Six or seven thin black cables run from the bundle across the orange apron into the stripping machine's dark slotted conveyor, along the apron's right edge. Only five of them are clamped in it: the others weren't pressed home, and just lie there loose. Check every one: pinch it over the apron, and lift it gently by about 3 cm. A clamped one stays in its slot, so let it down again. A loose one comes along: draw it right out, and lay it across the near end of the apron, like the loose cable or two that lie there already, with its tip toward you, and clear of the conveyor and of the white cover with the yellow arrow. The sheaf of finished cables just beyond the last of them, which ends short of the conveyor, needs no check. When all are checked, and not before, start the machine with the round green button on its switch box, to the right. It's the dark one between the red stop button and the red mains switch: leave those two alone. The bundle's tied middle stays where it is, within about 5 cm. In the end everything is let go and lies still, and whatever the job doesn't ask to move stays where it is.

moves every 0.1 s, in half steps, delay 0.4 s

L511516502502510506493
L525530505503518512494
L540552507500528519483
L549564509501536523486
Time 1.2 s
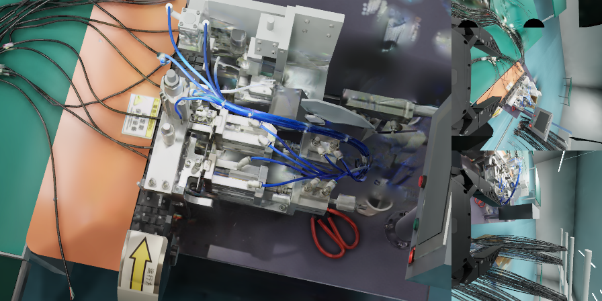C574 R574725245533525591594500466108e522672115 L398699333568559543556496417108e374689230

L559576510501544528476
L563584510502546529482e482462554
L566588510503548531474e483458563
L562590508502548532481
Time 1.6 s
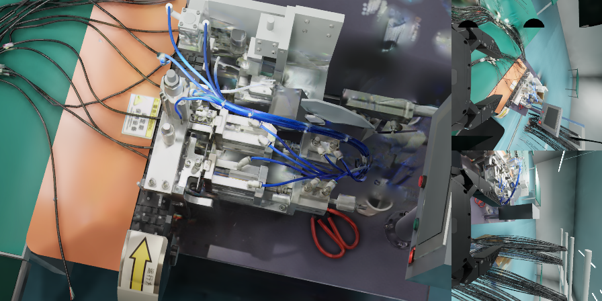C574 R574725245533525591594500466108e522672115 L404706335567566534543504410098e372687234

L563588510502548532474
L564588511502548532481
L564590511502548532476
L561592511501546531483
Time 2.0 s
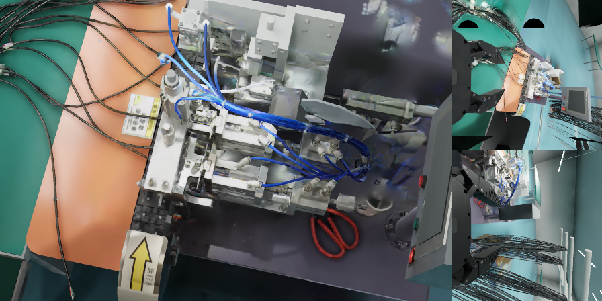C574 R574725245533525591594500466108e522672115 L417722338559579516509513401071e370680246

L555596508500538526483
L549600506500530522490
L533594500499520517494
L517588496498512515500
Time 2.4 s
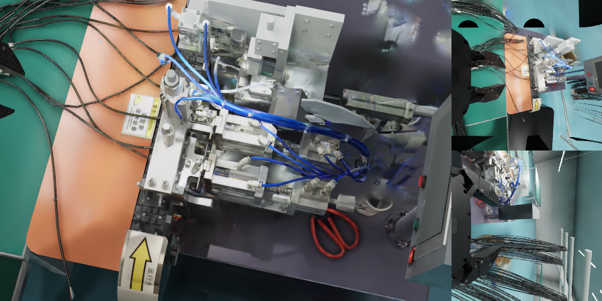C574 R574725245533525591594500466108e522672115 L431740341542591501471514405044e372668266

L509572492496506509500
L510550496497506507500
L504524500
L502508499
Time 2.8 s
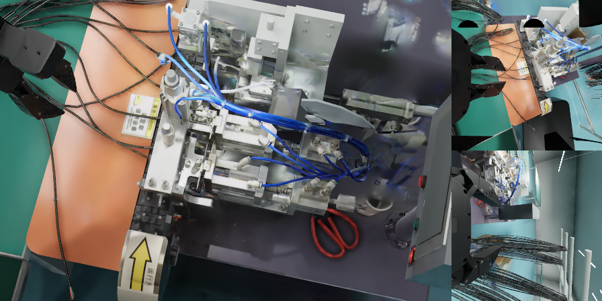C574 R574725245533525591594500466108e522672115 L442757344531595496453512413031e384650289

hold
hold
hold
L506510498499504498495
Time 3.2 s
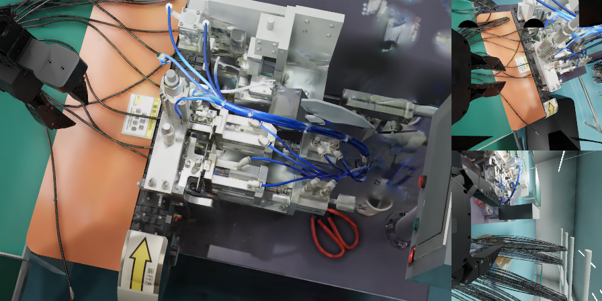C574 R574725245533525591594500466108e522672115 L444765344527596494450508414031e392649297

L510520494497508499495
L512528490495510503490
L512530490494510502490
L508530495496506500492
L499530498
L499524498
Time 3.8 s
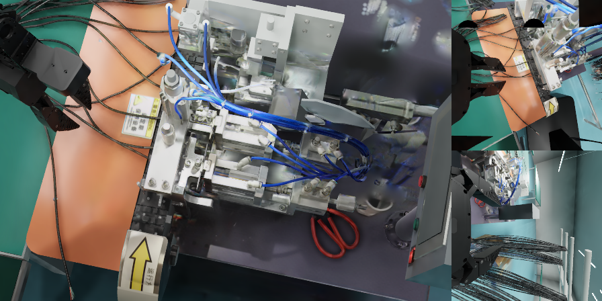C574 R574725245533525591594500466108e522672115 L445768343527596491447507416026e395650299

L499522498
L500514500
L501508502
L502502503500500500495
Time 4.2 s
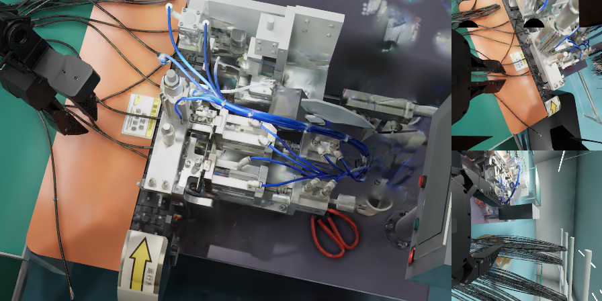C574 R574725245533525591594500466108e522672115 L447774342526596488444505418018e400653302

L501500502500500500495
L501492502500500500492
L503484501500500500493
L501474502500500500494
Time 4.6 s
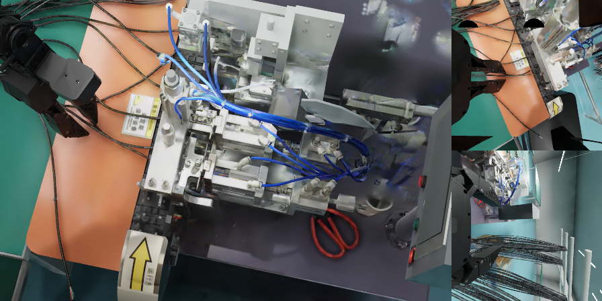C574 R574725245533525591594500466108e522672115 L446776342526596488444505418017e402654303

L499468498500500500495
L498470501502500499495
L500474500
L499486498
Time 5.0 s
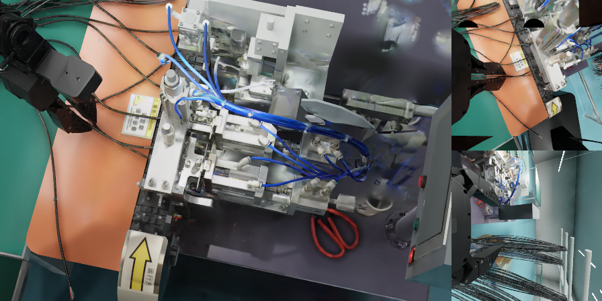C574 R574725245533525591594500466108e522672115 L447774342526596488444505418007e401653303

L500496500
hold
L497500499498500501505
hold
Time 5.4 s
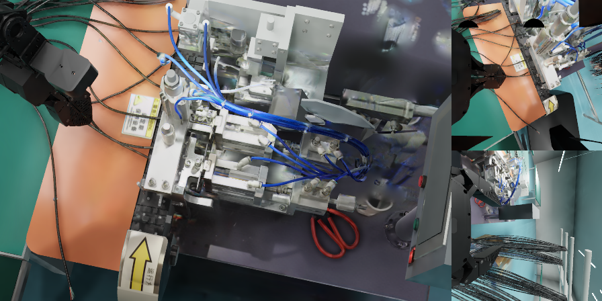C574 R574725245533525591594500466108e522672115 L447769342526596489444506418000e398651301

hold
hold
hold
L496508498500500500517
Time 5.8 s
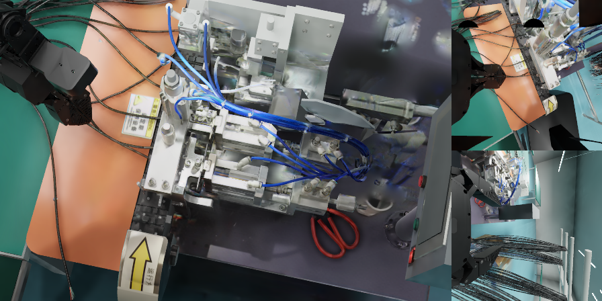C574 R574725245533525591594500466108e522672115 L447769342526596488444505418000e398651301

L496516498500500500517
L497522499501500502514
L500522500500500500506
L500526500
L498530501
L499522503
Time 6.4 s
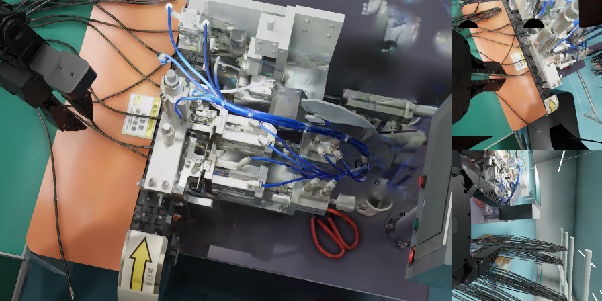C574 R574725245533525591594500466108e522672115 L446771342526596488444505418013e398651301

L500512504
L502504503500500500495
L501502502500500500495
L501500502502500499492
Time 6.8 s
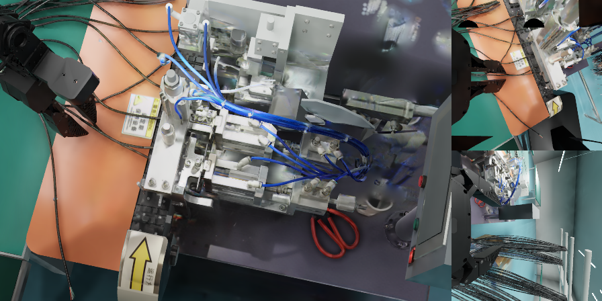C574 R574725245533525591594500466108e522672115 L446776342526596488443505418017e401654303

L501498502502500499493
L501498502500500500495
L501498502500498500495
L501500502500500500495
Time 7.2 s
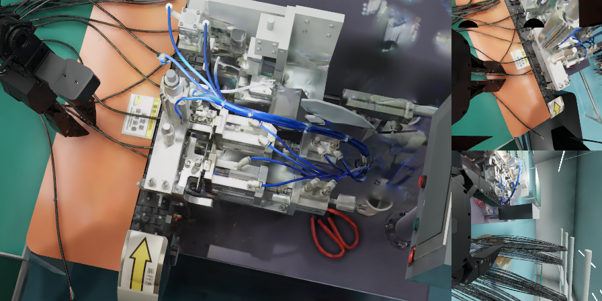C574 R574725245533525591594500466108e522672115 L446777342526596488443505418013e402655303

hold
hold
hold
L500492500500500500505
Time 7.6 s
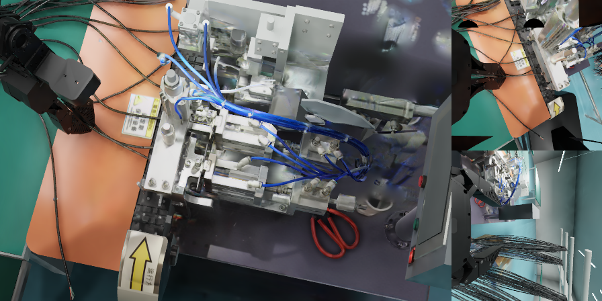C574 R574725245533525591594500466108e522672115 L446777342526596488444505418004e402655303

L500484500
L501474502
L500468500
L500470500
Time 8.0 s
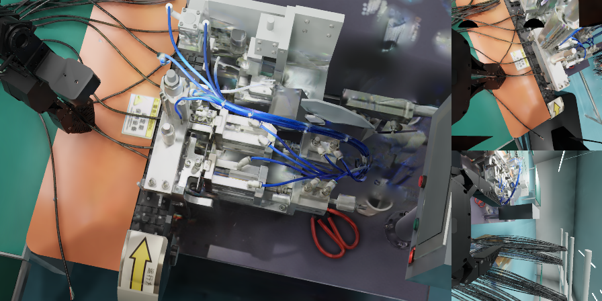C574 R574725245533525591594500466108e522672115 L446777342526596488443505418003e402655303

L503474501
L500484500
L500494500
hold
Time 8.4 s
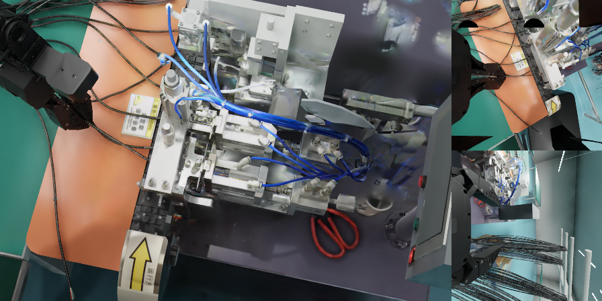C574 R574725245533525591594500466108e522672115 L446772342526596488443505418004e399653302

hold
hold
L479498497500508500490
L461496494500518500497
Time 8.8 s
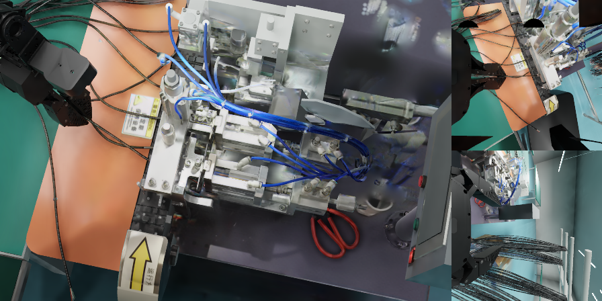C574 R574725245533525591594500466108e522672115 L446769342526596488443505418004e398651301

L439496494501528502497
L428498491501536502497
L444502491501546502497
L467506493502552503497
L491506494504556502497
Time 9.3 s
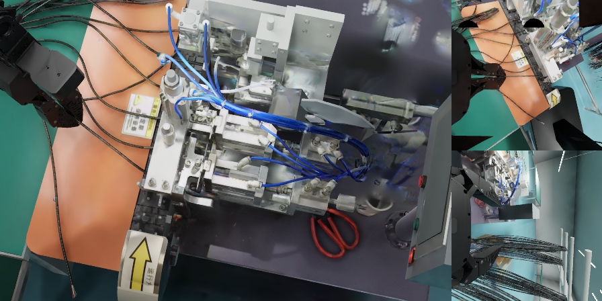C574 R574725245533525591594500466108e522672115 L442768341525596486435506424003e398652301

L497508492504556502497
L508508490503554501497
L512508490503554501497
L515522490503550501497
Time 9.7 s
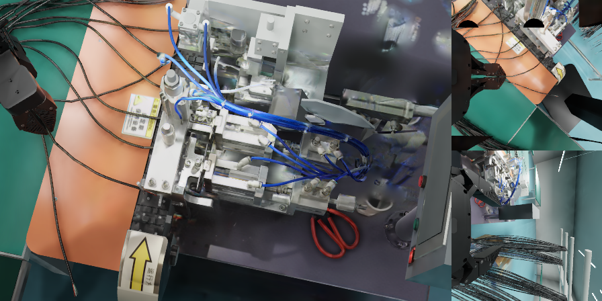C574 R574725245533525591594500466108e522672115 L432769338518596479412506452003e403654303

L519532493504546500497
L515536493504526500497
L517534496503508498497
L508520497
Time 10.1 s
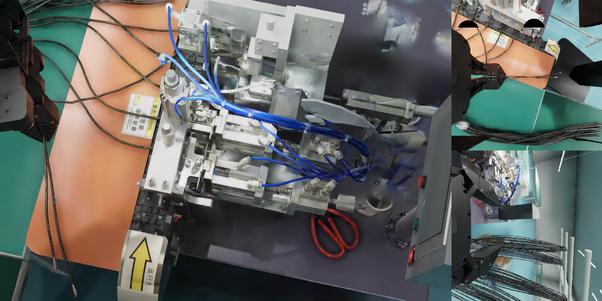C574 R574725245533525591594500466108e522672115 L432771336507597476401505491003e412656308

L506506498
L504500500
L504500500
L504500500
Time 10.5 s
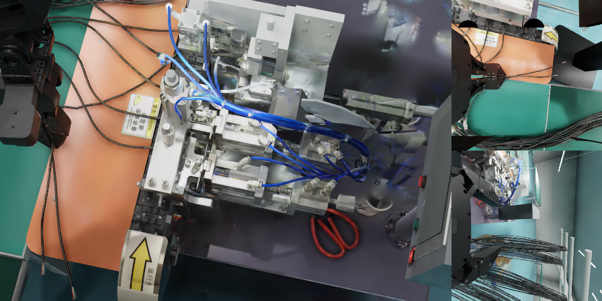C574 R574725245533525591594500466108e522672115 L434777336503598479400505508003e416658309

L504500500
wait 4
L503502501500500500514
L504502500500500500507
L501492502500500500507
L498482501
L498470504
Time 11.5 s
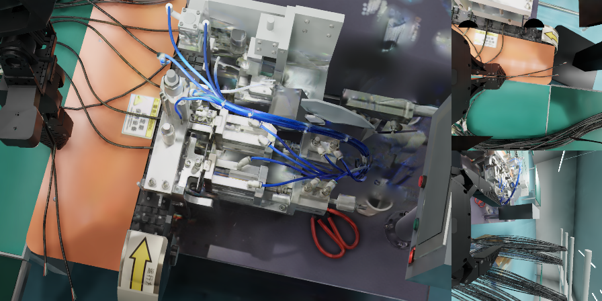C574 R574725245533525591594500466108e522672115 L435778335503598479400505508004e417659309

L498466504
L496460517504492500500
L497456528506486498500
L495466551512474497507
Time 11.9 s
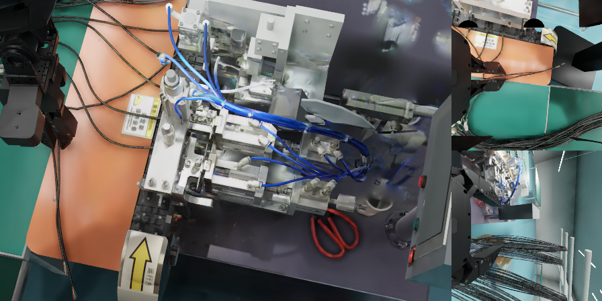C574 R574725245533525591594500466108e522672115 L436776335503598478400505508011e416657309

L495478570517464496507
L490488566516464499508
L493494559513470499505
L494496542511478498500
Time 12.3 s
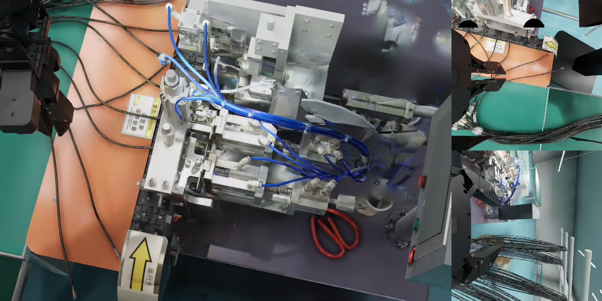C574 R574725245533525591594500466108e522672115 L437768340506598482400506500012e412653308

L493498533509484499500
L496498517504492500500
L499498506
hold
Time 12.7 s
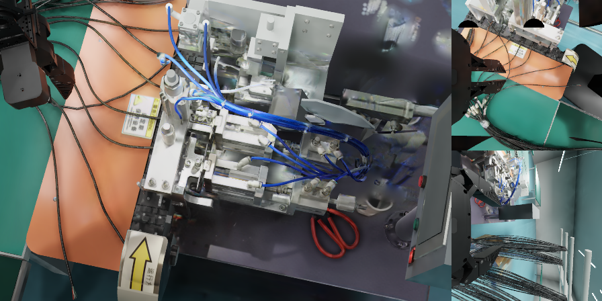C574 R574725245533525591594500466108e522672115 L436766352511599494403509478020e408652306

hold
L498498504
L497498502
hold
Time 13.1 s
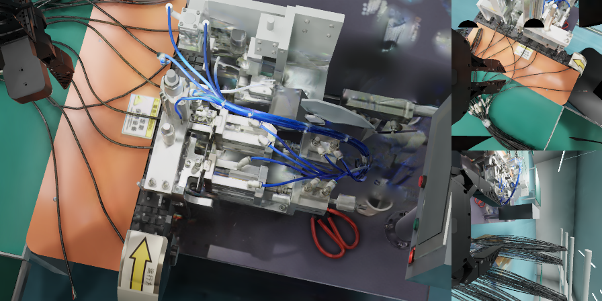C574 R574725245533525591594500466108e522672115 L436766355511599497404510473021e406652306

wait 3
L506502484497498499500
L513504465493498500500
L524506442487496499500
L531506430486496497500
L537508412483496496500
